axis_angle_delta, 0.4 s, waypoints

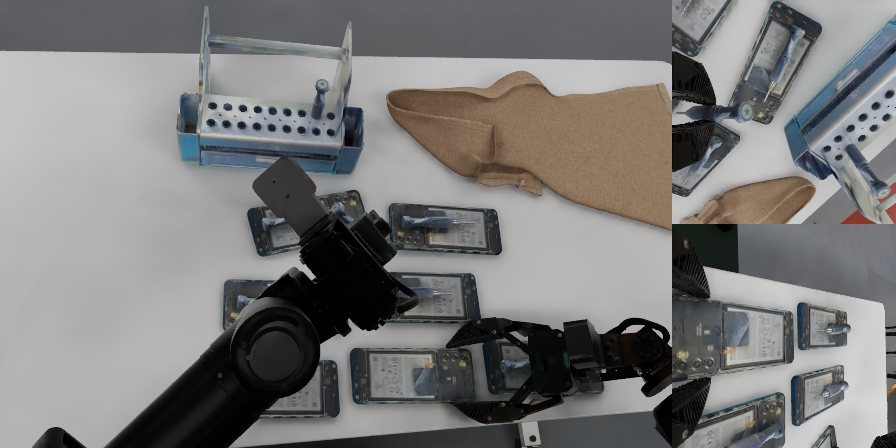R 303 -92 6, 3 83 -56, 100 -4 0, 74. L 470 38 111, 52 -23 -82, 48 -72 50, 13. Camera 152 207 889, 38 -16 -91, -6 -99 15

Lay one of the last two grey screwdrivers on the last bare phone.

right position: 0.0 0.0 0.0; gripper: 5.5
left position: -10.3 -4.0 -3.3; rotation: -0.50 0.69 0.53 28.2; gripper: 0.0
